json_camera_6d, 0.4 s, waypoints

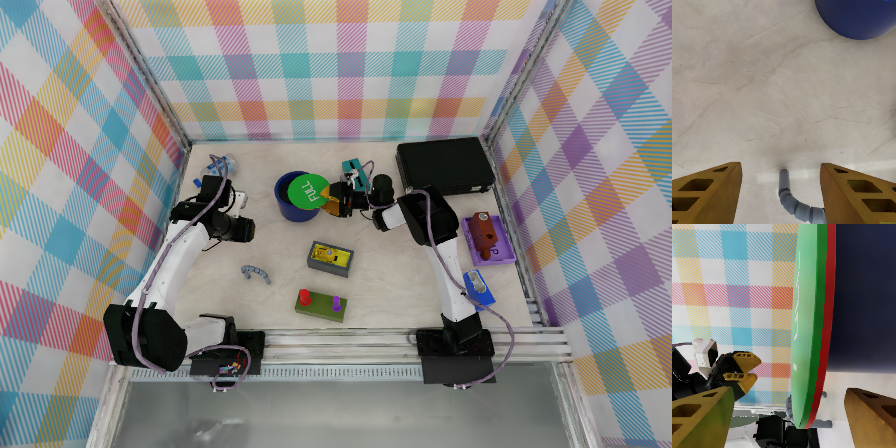R -36 -75 1042, -100 -2 1, 0 47 88, 63. L -265 20 915, 6 14 99, 99 9 -7, 45. Camera 967, -1 -50 -87
{"right": {"position": [-0.036, -0.075, 1.042], "rotation": [0.019, -0.882, 0.471, 0.004, 0.471, 0.882], "gripper": 0.063}, "left": {"position": [-0.265, 0.020, 0.915], "rotation": [0.099, -0.986, 0.136, 0.993, 0.090, -0.071], "gripper": 0.045}}

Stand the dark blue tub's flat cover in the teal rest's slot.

{"right": {"position": [-0.036, -0.077, 1.051], "rotation": [0.052, -0.864, 0.500, 0.016, 0.501, 0.865], "gripper": 0.063}, "left": {"position": [-0.265, 0.020, 0.915], "rotation": [0.104, -0.985, 0.137, 0.993, 0.094, -0.073], "gripper": 0.045}}
